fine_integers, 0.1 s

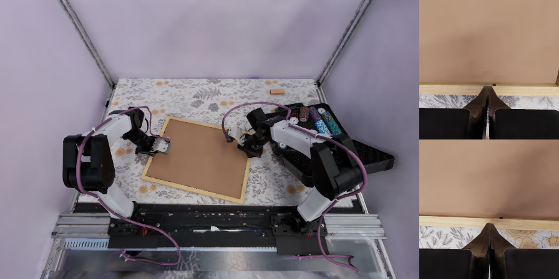R 278 -142 40, 5 38 -92, 97 -23 -4, 0. L 283 271 44, -9 -40 -91, -97 24 -1, 0. Camera -121 11 854, 51 2 -86, 0 -100 -2
27782,-14200,3955,-22268,-17538,-4090,0,28263,27084,4379,17192,-21945,3847,0

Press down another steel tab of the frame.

28776,-14324,4052,-22418,-17572,-4443,0,27735,27544,4040,17226,-21876,3526,30
